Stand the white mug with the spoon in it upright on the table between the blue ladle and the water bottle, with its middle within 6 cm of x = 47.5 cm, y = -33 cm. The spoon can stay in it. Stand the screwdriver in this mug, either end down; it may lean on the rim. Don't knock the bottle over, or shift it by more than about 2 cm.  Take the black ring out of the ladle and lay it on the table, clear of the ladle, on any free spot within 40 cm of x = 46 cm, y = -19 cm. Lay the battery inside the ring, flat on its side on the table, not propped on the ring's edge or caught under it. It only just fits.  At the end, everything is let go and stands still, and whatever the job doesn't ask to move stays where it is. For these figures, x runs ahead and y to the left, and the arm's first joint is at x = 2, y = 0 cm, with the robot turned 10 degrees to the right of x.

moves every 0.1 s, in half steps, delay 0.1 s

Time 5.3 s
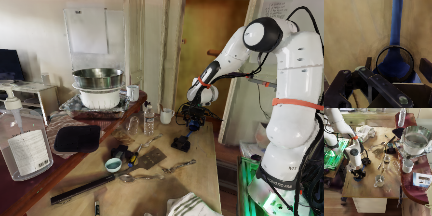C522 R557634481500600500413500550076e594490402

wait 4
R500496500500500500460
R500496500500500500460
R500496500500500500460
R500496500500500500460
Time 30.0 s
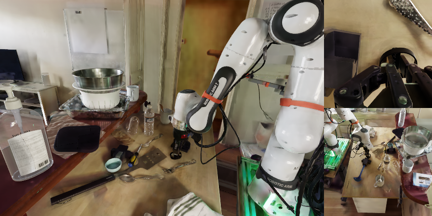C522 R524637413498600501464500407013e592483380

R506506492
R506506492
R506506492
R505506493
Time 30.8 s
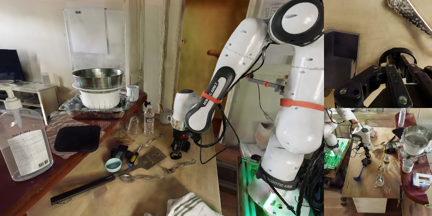C522 R524637412500600501464500407013e591483380

R505504497
R505504497
R505504497
R505504497
R503504497
R503504497
R503504497
R502502500
R502500500
R500498500
hold
R497498503
R495498503
R495498503
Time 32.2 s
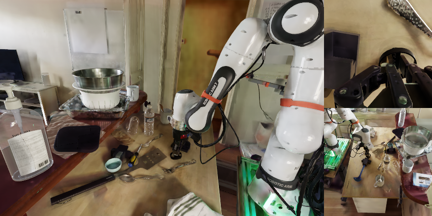C522 R524637412500600500464500407013e591483380

R493498504
R493498504
R491498504
R491498504
R491498504
R491498504
R491498504
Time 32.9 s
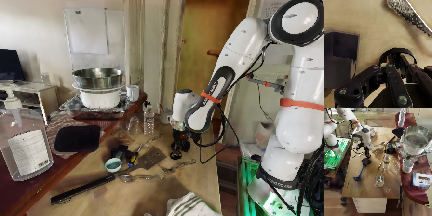C522 R524637412501600500464500407013e591484380

R491500504
R493500504
R495500503
hold
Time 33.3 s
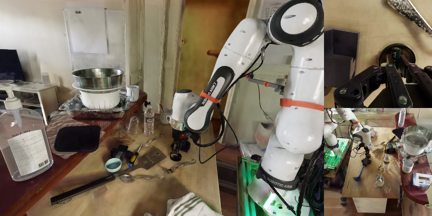C522 R523637413501600500464500407013e591484380

hold
hold
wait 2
R502498500500500500514
R502498500500500500507
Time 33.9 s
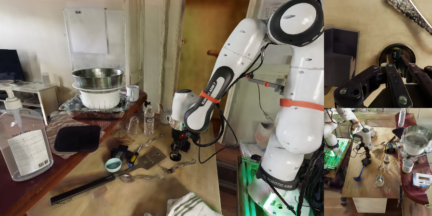C522 R523637413501600500464500407013e590484381

R502498500500500500507
R500494500
R500480500
R500466500
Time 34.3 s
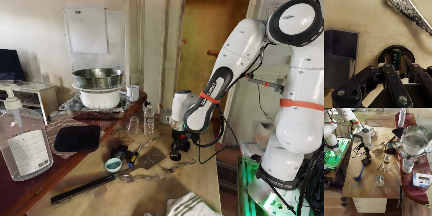C522 R523638413501600500464500407020e591484380

R500440502
R501416504
R501396524500492502500
R501384543499484504500
R503398579499464504500
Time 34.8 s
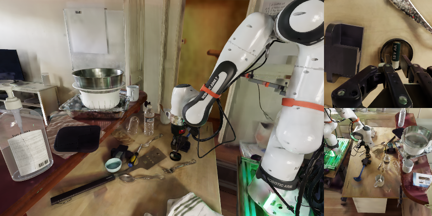C522 R522628416502600501466501406020e596482377

R506416609498446502500
R505438632497434503500
R501454643496426501500
R496462648496422501500
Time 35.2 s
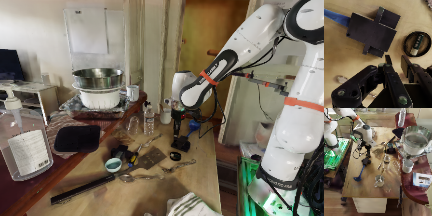C522 R523617434501600502495502400020e599481378

R491468650496420501500
R487470651494418501500
R485470651494418501500
R481470652494418501500
